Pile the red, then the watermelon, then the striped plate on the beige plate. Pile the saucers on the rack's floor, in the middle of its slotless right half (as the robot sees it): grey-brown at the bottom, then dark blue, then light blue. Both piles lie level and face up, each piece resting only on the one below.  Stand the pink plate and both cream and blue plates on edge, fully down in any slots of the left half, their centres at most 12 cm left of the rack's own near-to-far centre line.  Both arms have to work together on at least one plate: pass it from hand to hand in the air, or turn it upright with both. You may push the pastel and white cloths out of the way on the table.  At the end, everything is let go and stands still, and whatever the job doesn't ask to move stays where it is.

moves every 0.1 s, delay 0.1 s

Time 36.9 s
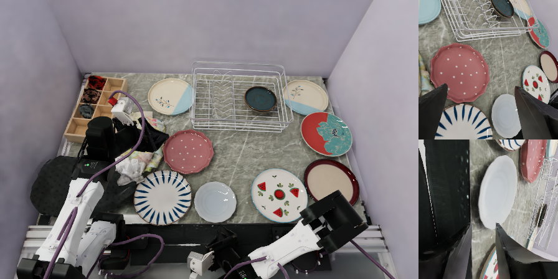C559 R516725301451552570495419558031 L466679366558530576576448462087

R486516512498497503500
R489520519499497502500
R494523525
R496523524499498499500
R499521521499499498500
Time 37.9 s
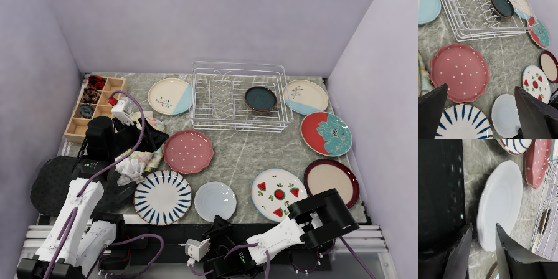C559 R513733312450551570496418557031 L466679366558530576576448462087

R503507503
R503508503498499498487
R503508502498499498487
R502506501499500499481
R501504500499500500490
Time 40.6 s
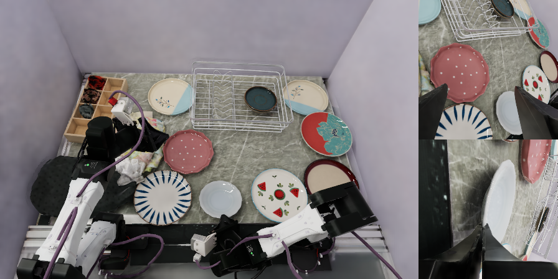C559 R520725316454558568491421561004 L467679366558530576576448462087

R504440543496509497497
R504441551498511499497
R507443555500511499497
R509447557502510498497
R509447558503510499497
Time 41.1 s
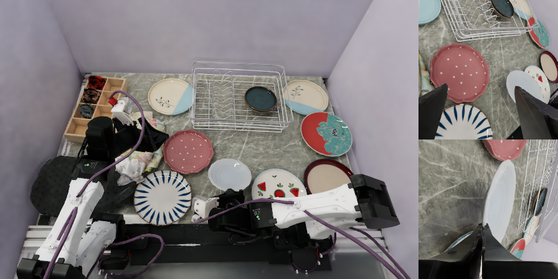C559 R524708335468562572505426567004 L467679366558530576576448462087

R509449560504510500497
R510450562505511501497
R511454564505511502497
R510458566505510502497
R510466569504509501497
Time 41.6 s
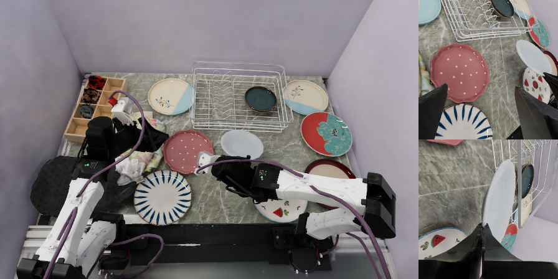C559 R531695359483561577520425563004 L467679366558530576576448462087

R508470571504508501497
R507473574505507502497
R506473576506506504497
R507476577507505504497
R508478578508504504497
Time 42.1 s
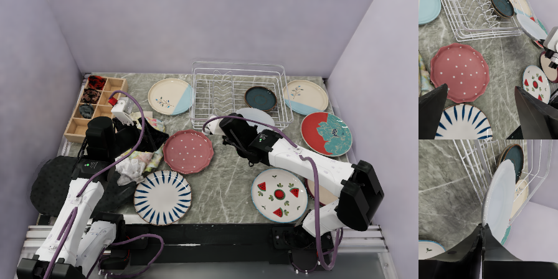C559 R540694384498564577529427562004 L467679366558530576576448462087

R508481579509502504497
R509484580510501504497
R510488579510500504497
R510490578511500504497
R508492572511499504497
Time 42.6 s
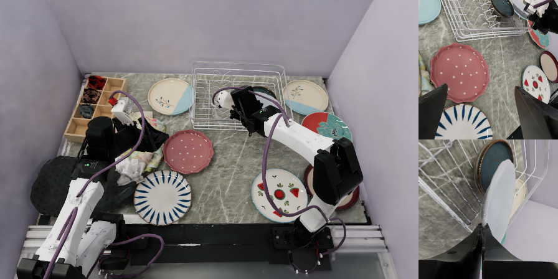C559 R549701409505566575535428561004 L467679366558530576576448462087

R507493568512498503497
R504493558512498503497
R502492551512498503497
R500490540511498502497
R499489532510498502497
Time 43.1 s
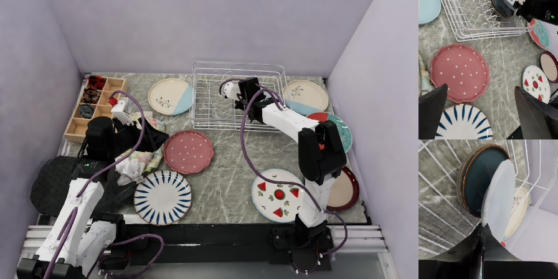C559 R555712424506567574536429561004 L467679366558530576576448462087

R497481526511498502497
R495475523511498502497
R494472522512498502497
R494472520511498502497
R495472520511498502497
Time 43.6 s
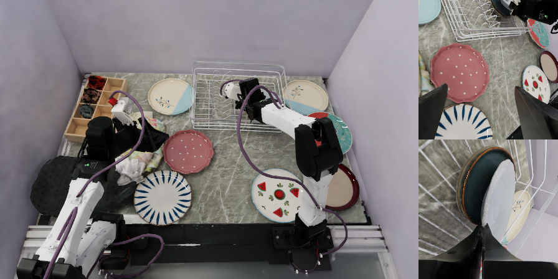C559 R555714425506567574537429561004 L467679366558530576576448462087

R495473519510498501497
R496474518510499501497
R497479515508499501497
R499488509505500501497
R501497502
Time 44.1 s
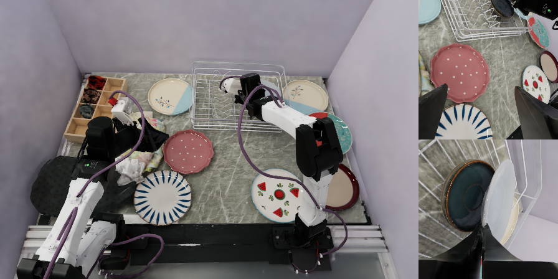C559 R554708430504560580536425555004 L467679366558530576576448462087

hold
R501502498
R500502498
R500502498
R501502498
R500502498
R501502499
R501502498
R500501498
R501502499
R500509498499500499507 L501504507503504507495
R499516497 L501509513506508514495
R499523497498499498500 L503515525509514521494
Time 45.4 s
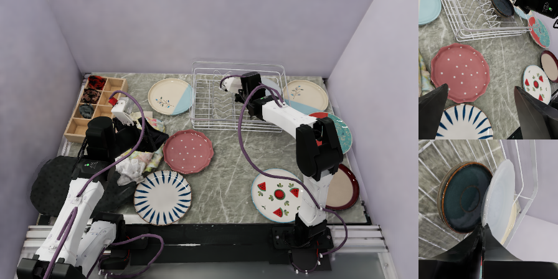C559 R554707431504559580537424554004 L466680366558531575577450461084

R499530496498498498500 L505517534511518525494
R499531495498498498500 L508518543514523528494
R499529496499498498500 L509518547517527529494
R497522497 L510519550520529528494
R496517498 L511518551522530526494
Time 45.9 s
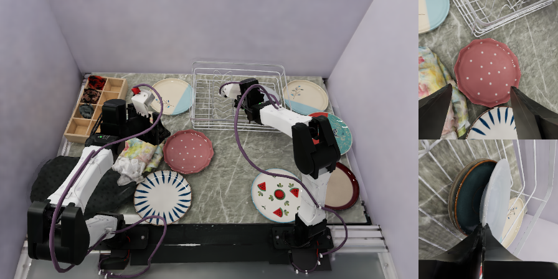C559 R554716430504561579535425556004 L468694382561548563577478441073

R497512497 L513518552524531524494
R498512496 L514519552525532523494
R498511496 L515520552526532521494
R498511496 L516520552526531519494
R499511496 L518520550525529515494
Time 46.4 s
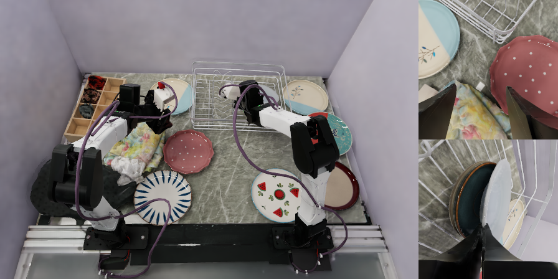C559 R554716430504559580536424554004 L471706402567554551554512417063

R499511495 L519521547523527513494
R499511495 L520519539520523509494
R500510496497499499500 L520518534517520507494
R500508496497500499500 L516516524512515503494
R499507496497500499500 L513515518507510501494
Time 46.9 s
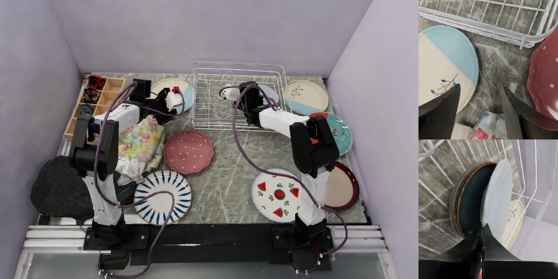C559 R554717430504559581535423554004 L475717415570555545532533411054

R499506496 L509508510504507499494
R500505496 L508501506503505498494
R500504496 L507495504503505498494
R500504497 L507493503503504498494
R500503497 L507494502502504498494
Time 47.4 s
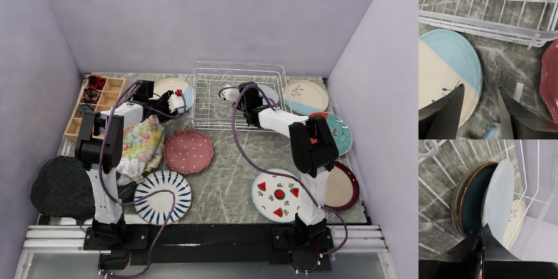C559 R554718430504559581534423555004 L476721419571554544527536411042

R500503497 L506495501501503498494
R500503497 L506496501501503498494
R500502498 L504499499500502498494
L503502498
L501502499
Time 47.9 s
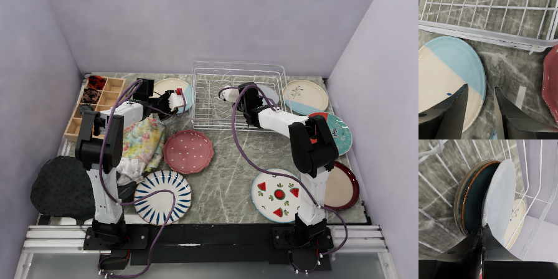C559 R554718430504560580534424556004 L478720419574552543525537411033

L501502499
hold
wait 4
L498507504501500501500
L497513509503500502500
L496521513503500502500
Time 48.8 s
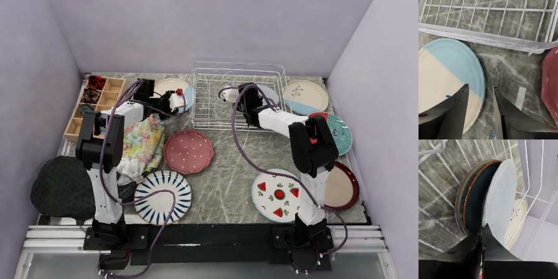C559 R554719429504560580534424556004 L478721420574552542525537411033

L495525515503499502500
L494524516503499502500
L494520517503499502500
L494515516503499502500
L494512514
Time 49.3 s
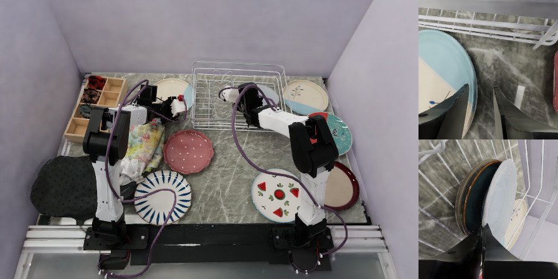C559 R554719429504561579534424556004 L479733422574553541524536410033

L493506510
L493501508
L493501505
L492502504
L492502504
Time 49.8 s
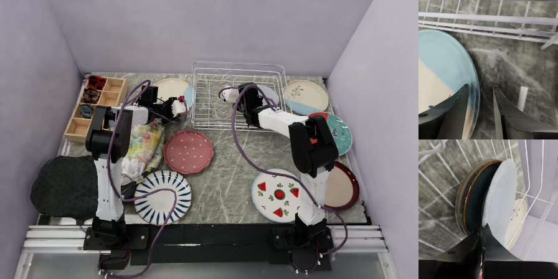C559 R554719429504561579534424556004 L479734424574552541523538410033

L493503503500498501489
L494504501499498501489
L495504500499498501487
L496502500500498501494
L496502500
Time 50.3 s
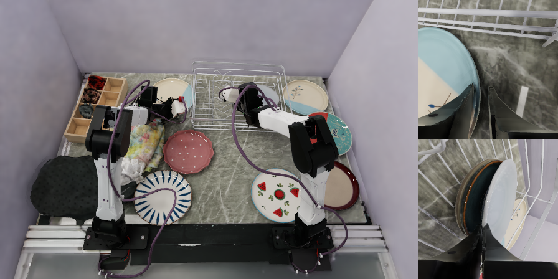C559 R554719429504561579534424556004 L478735424574553542523538411019

L496502500
L496503499
L496503499
L497503498
L497503498
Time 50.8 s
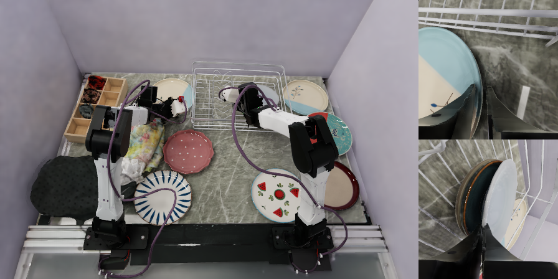C559 R554719429504561579534424556004 L478735425573552543524539411017

L498503497
L499502498
L499502498
L499501498498500500491
L499501498498500500491
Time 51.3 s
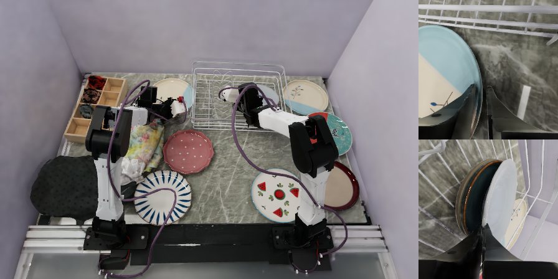C559 R554719429504561579534424556004 L477735425573552544524540412014

L499502497498500500495
L500503496
L500503496
L500503496
L500503496497500500491
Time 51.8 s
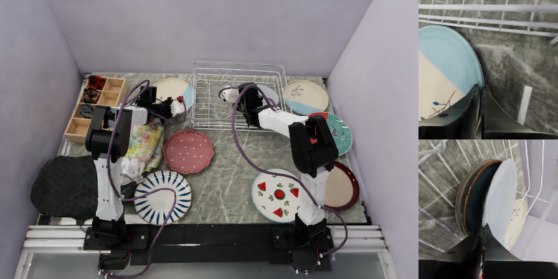C559 R554719429504561579534424556004 L477734425573552544524541412008

L500503496497500500491
L500503496497500500493
L500502497498500500493
L500502498498500500493
L500502498
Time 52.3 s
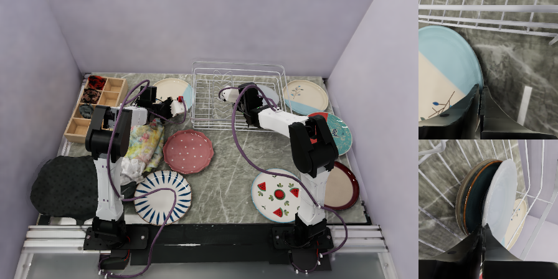C559 R554719429504561579534424556004 L477734425573552544524541412007

L500502498
L500502498
L500502498
L500502498
L500501498
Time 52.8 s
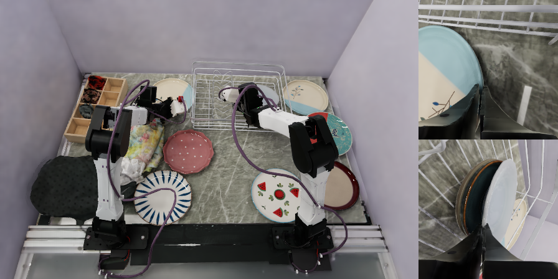C559 R554719429504561579534424556004 L477734425573552544524540412007

L500501498
L500502498
L500502498
L500502498
L500501498
L500501498
L500502498
L500501498
L500501498
R500499501500500500514 L499493505503500500493
R500498501500500500509 L497484511507501500493
R500495502501500500516 L495479515509502500493
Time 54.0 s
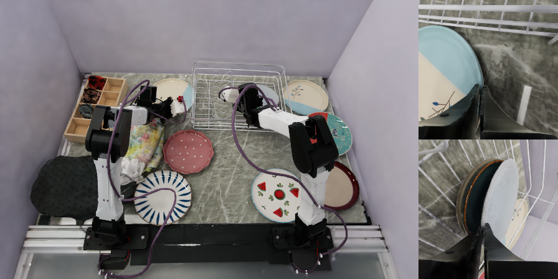C559 R554719429504562579534425557011 L477734425573552544524540412007

R499490504502500500508 L493473520512502499493
R497484501503500501511 L492459527518502499493
R495478499503500501505 L490447534523503499493
R497468500503500501508 L488439533523502500493
R497456503504500501505 L487431530523502500493
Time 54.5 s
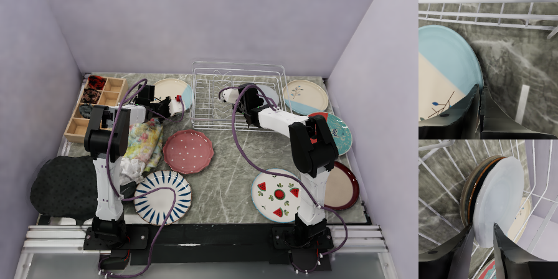C559 R555720427505565576534427560028 L475734425574553541523538410007

R494439500501499506500 L487422523524502500493
R491427495498498511500 L490412518525503500493
R480422478491499522500 L492405514527504500493
R470426461485499531500 L494402511529505500493
R463435449481499536500 L494409508528505500494
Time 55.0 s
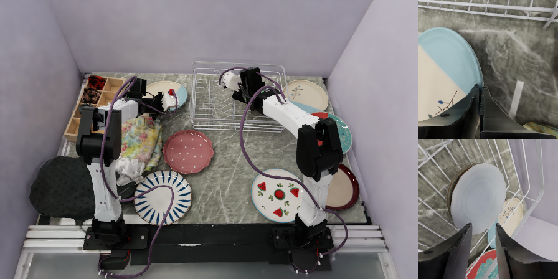C559 R549698427495567574545435562031 L469723422572555542525535410006

R461443443479499537500 L494418506527506500494
R458448441477499536500 L498426516530506500494
R455448440477499536500 L504429525533508500494
R455446439477499535500 L507432531535508499494
R456444438477499534500 L508433534536508499494
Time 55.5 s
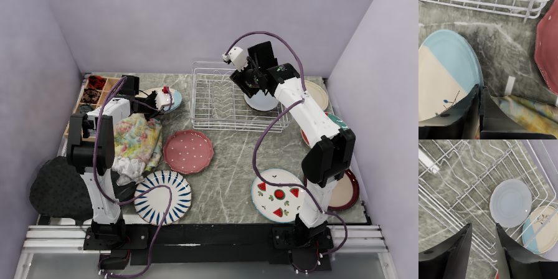C559 R535677412464572560566474571031 L465719415571559539527529408006

R460445441478498532500 L509433535536508499494
R462447444479497530500 L509433535536508499494
R467458452481496525500 L508435535535508499494
R471466459483495520500 L507441534533507500494
R475479472487495514500 L505451534530505500494
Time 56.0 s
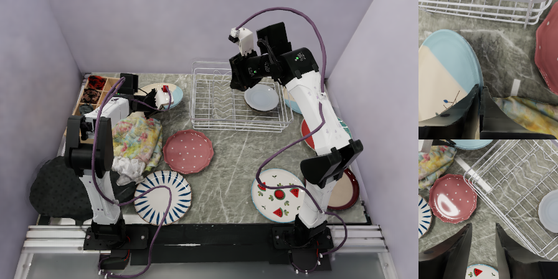C559 R524655397441564549569509572031 L466713415573555541524535410006

R480487482491495510500 L503463532525503500494
R486497489494496505500 L502472529520501500494
R491501492496496503500 L501477525516500500494
R493502495498497502500 L501482521513499500494
R493502497499497501500 L500486517511499500494
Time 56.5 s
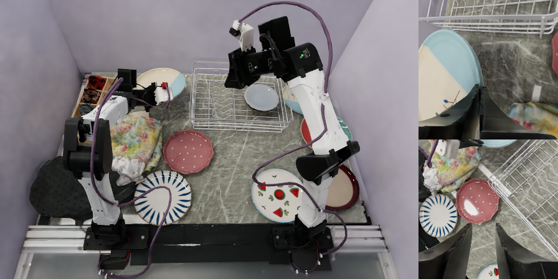C559 R519650392433561542566522572031 L467704420575548546521549415006

R494502497500497501500 L500491514508499500494
R494502498500497501500 L500495510506499500494
R494502498500497500500 L500497508504499500494
R496499500 L500500505
R498499501 L500503503
